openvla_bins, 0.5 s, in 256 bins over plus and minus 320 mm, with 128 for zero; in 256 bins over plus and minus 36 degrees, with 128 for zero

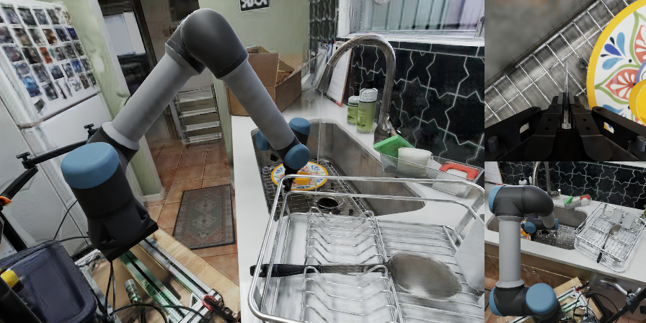R 193 106 1038, -4 82 57, 56 -46 69, 4. Camera 692, -13 -87 -47

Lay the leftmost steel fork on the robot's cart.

123 116 128 128 148 141 0
